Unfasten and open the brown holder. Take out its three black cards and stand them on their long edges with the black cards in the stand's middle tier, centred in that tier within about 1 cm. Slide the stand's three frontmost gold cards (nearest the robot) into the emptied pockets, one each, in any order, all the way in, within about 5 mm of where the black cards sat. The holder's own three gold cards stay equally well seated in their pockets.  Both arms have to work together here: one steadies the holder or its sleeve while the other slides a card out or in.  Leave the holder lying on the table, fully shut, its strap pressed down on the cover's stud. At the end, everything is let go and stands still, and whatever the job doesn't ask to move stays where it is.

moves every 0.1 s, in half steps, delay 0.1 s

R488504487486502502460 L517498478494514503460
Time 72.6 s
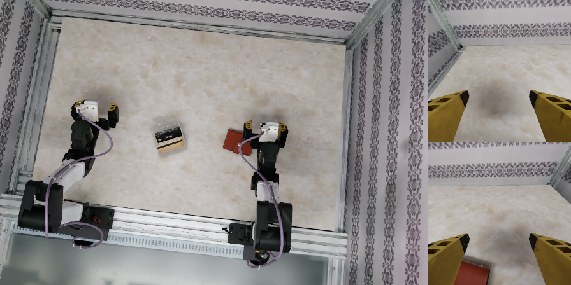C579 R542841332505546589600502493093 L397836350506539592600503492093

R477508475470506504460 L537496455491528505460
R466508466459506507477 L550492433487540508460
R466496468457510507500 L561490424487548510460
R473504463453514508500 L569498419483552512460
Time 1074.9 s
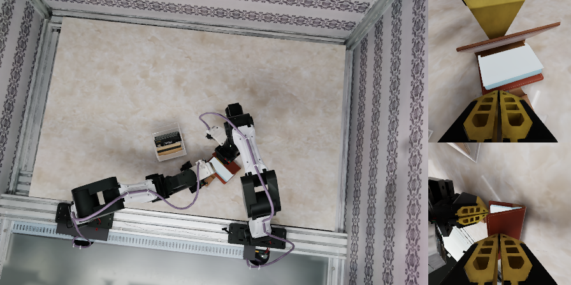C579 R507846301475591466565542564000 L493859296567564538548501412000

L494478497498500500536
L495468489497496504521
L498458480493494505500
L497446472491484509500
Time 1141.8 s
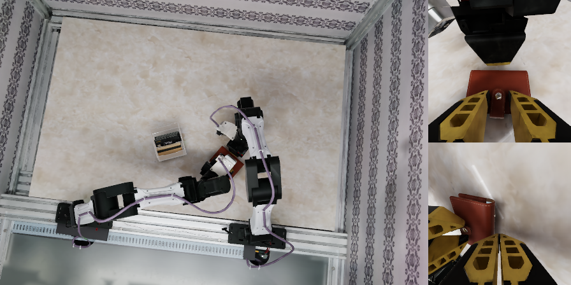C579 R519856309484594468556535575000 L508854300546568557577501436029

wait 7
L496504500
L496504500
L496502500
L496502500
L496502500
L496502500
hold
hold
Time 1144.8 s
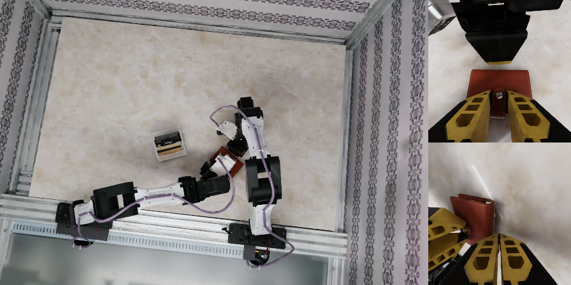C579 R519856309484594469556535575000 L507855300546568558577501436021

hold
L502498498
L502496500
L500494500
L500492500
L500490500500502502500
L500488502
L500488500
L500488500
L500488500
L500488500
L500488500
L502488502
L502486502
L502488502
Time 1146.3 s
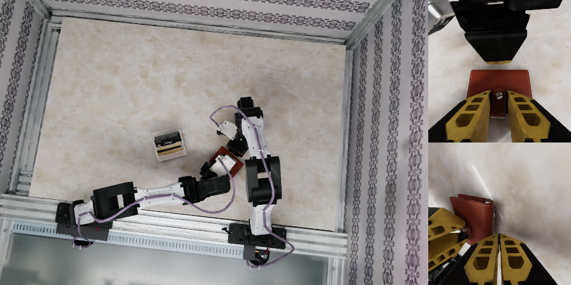C579 R519856310484594469556534575000 L507855299546568557577502436022

L502488502
L502488504
L502490504
L504490503
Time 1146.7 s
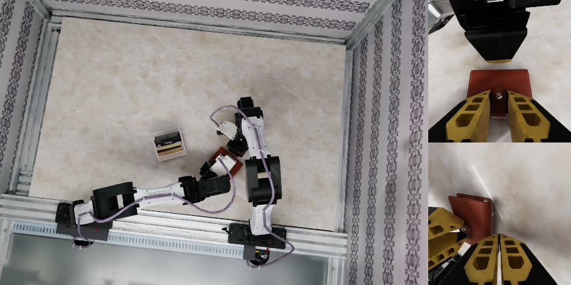C579 R519856310484594469556534575000 L507855299545569557577503436021

L504490503
L504490503
L504490503
L504490503
L504490503
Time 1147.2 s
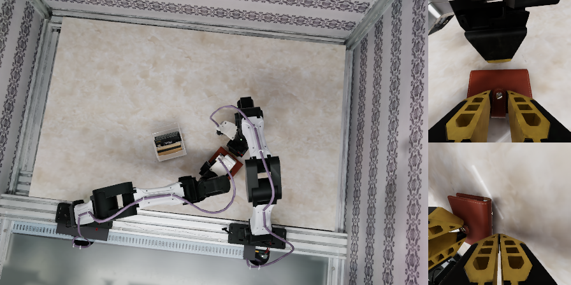C579 R519856310484594469556534575000 L507854299545569557576503435021

L506492503
L506492501
L506492501
L506492501
L506492501
L506494501
L506494501
L506494501
L506492501
L506488501
L506486501
L506484503
L506488503
L504490502
L502494502
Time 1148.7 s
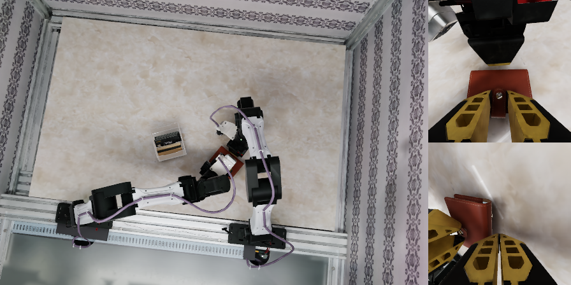C579 R519856310484594469556534575000 L507853300546568557576503436021

L502496502
L502496502
hold
hold
hold
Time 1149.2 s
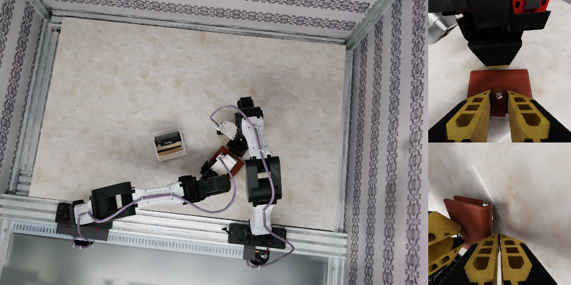C579 R519856310484594469556534575000 L508852300546568557576502436021

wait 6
L496502500
hold
hold
hold
hold
hold
L498504498
L498506498
L498510498
L498512498
L498514496
L498516496
L498518496
L496522497
L496524497
L496526497
L495526495
L495526495
L496526497
L496526497
L495526495
L496524497
L500520496
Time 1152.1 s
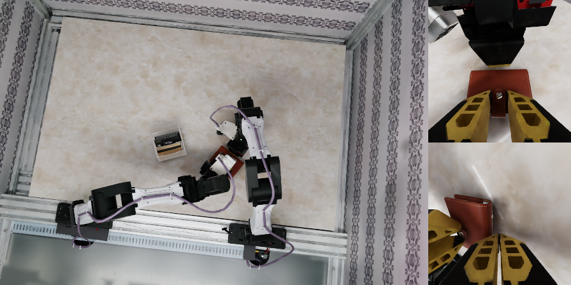C579 R519856310484594469556534575000 L507853300546568557577502436021

L502516496
L500516498
L498516498
L496518498
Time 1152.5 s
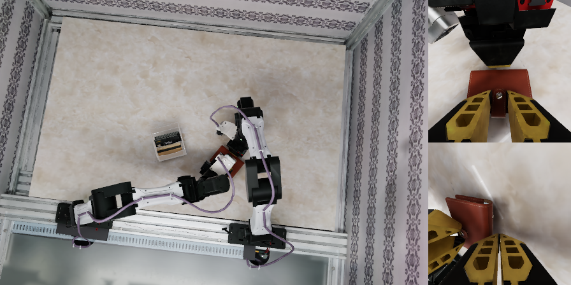C579 R519856310484594469556534575000 L508853300547567558577501436021

L496518498
L496514498
L498508498
L498504498
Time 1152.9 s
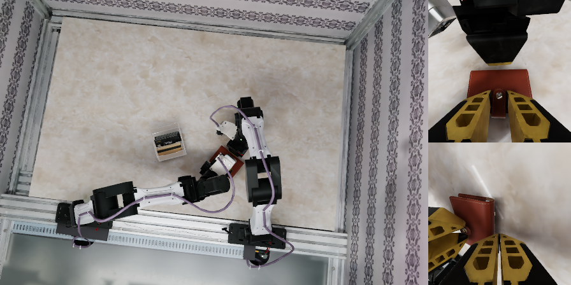C579 R519856310484594469556534575000 L507854300546567558577502436021

L498504500
L498504500
L498504498
L498504498
L498504498
L498504500
L498504500
L498504500
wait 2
L498502498500500500514
L498502498500500500513
L498502498500500500507
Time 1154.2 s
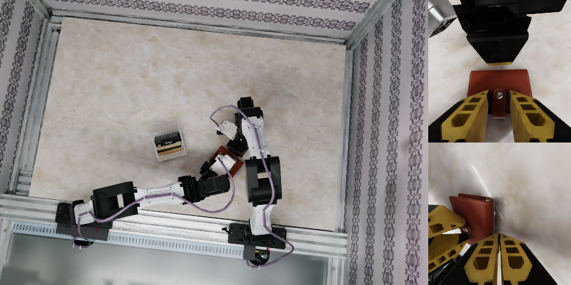C579 R519856310484594469556534575000 L507854300546567558577502436030

hold
hold
hold
hold
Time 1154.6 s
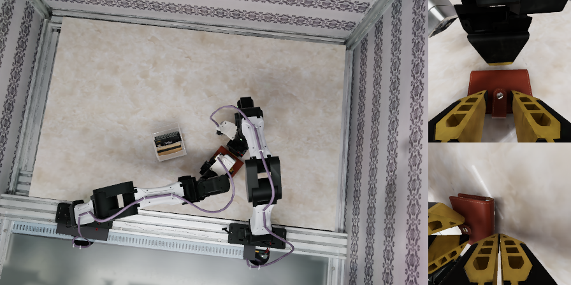C579 R519856310484594469556534575000 L507854300546567558577502436034

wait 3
R504486502 L498488496
R504472503 L498474496
R507458505 L489464493498496502500
R508448503 L481452490496492502500
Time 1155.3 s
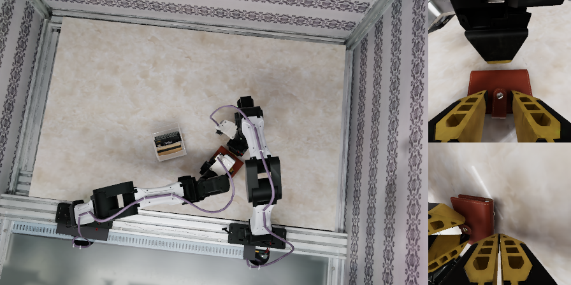C579 R519855311484594470556533576000 L507855300546567558577502437034

R524448495502510496500 L460442483494476503500
R537452489507520493500 L443432477492464503500
R549454486511532493500 L432424474492454501500
R556460483515538490500 L429416476492448499500
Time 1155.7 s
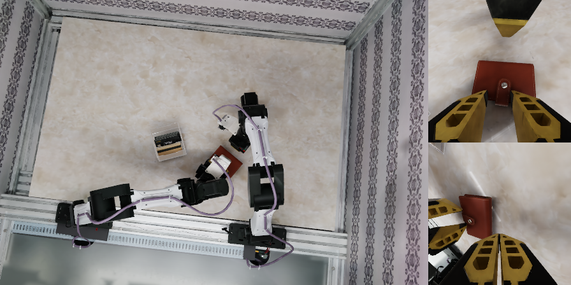C579 R521846313483596478560528575000 L501854297537572559583503445034

R557470489517542488500 L429410482493444495500
R556478499519542488500 L427408483493442493500
R559480509522544485500 L423428497493442495500
R562480513524544485500 L421446512494444497500
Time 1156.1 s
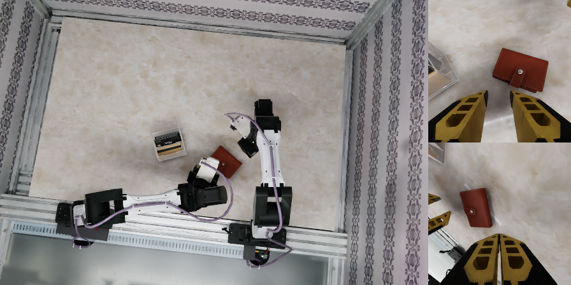C579 R528838311481598491574520564000 L491849293520576562595502468034

R564478514524546483500 L418462524494444497500
R564476516526546485500 L417468528494444499500
R560480517524544485500 L421468534496444497500
R556484515522540485500 L431468532496450497500
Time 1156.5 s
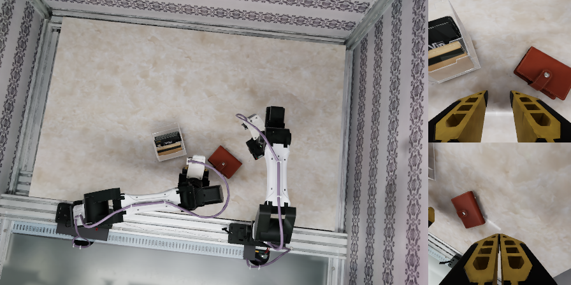C579 R535833311485599507587510548000 L480850294503579561600502493034

R550488516518534486500 L443470525496458498500
R538498518513524488500 L461468515498472498500
R530506515509516489500 L469470510498478498500
R522512513505510491500 L473472507496480498500
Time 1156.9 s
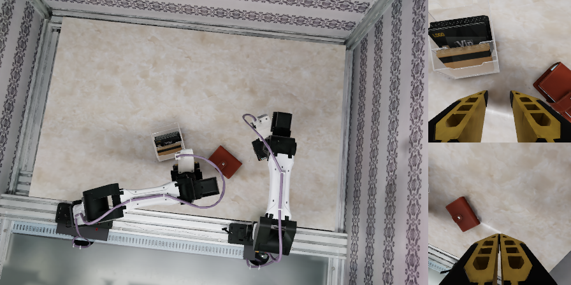C579 R540829311490598516593504536000 L473850297492580560599501512034

R520512512503508492500 L471474510496482500500
R520508512505506491500 L471474512496482500500
R520508512505506491500 L473476509496484502500
R515508510503504494500 L473476507494484503500
